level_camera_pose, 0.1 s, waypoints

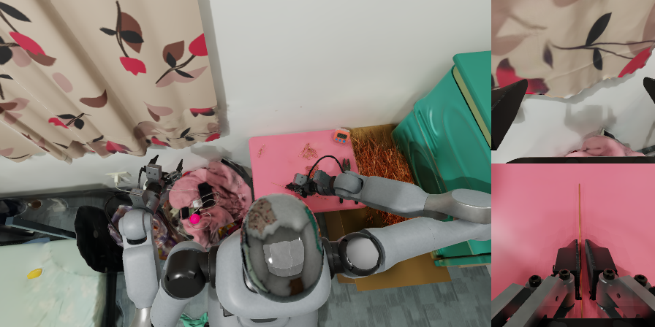R 163 1168 370, -63 75 22, 34 0 94, 8. L -305 965 427, 20 29 94, 98 -4 -20, 98. Camera 1177, -2 92 38, 100 2 0
R541792343437575522534500594008 L424741357520529594598496480098

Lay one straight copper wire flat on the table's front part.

R542787342437575522534501594048
